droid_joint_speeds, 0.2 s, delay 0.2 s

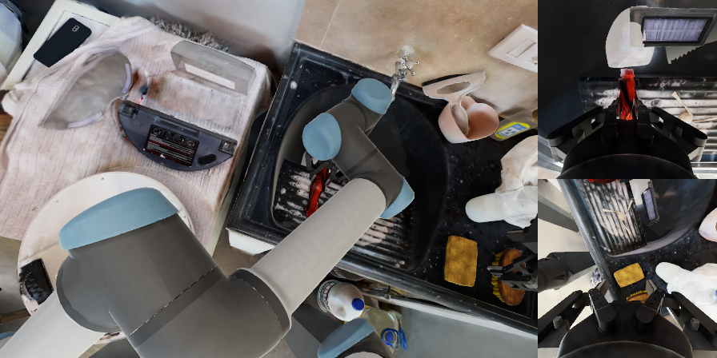R joints -235 -109 123 -103 -90 -105, 306 -505 360, 0 0 -100, 76 -64 0, 74. L joints -233 -36 59 -95 -101 -31, 509 -219 133, -34 12 -93, -34 -94 0, 27. Camera 311 17 935, 23 -12 -97, -3 -99 12

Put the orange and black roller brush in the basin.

[0.00, 0.00, 0.00, 0.00, 0.00, 0.00, 0.13, 0.08, -0.39, 0.27, 0.03, 0.11, 0.14, 0.29]
